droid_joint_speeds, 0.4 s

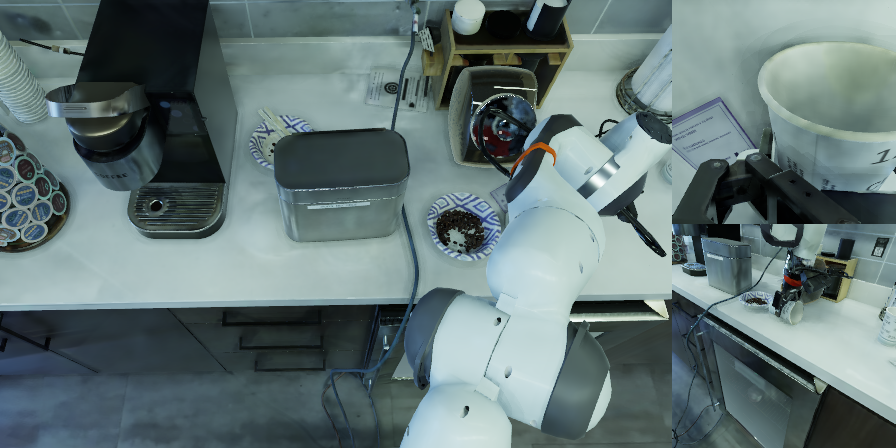R joints -12 50 -25 -73 30 110 -137, 645 -315 26, -1 21 -98, -100 -6 0, 80. Camera 142 81 992, 45 2 -89, 4 -100 0

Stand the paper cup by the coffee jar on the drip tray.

[-0.14, 0.15, 0.02, 0.29, -0.01, -0.14, -0.02, 0.09]
